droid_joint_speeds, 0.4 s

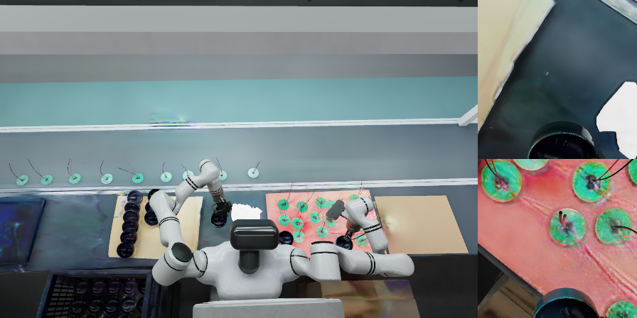R joints -3 63 -86 -113 -115 -111 150, 130 -471 112, -16 -20 -97, 71 -70 3, 1. L joints -57 -98 109 78 102 106 -266, 247 86 102, -31 -19 -93, 50 -87 1, 3. Camera -102 48 1338, 46 -2 -89, -2 -100 1

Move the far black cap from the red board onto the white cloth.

[0.00, -0.12, -0.03, -0.01, 0.11, 0.07, 0.04, 1.00, 0.00, 0.00, 0.00, 0.00, 0.00, 0.00, 0.00, 1.00]
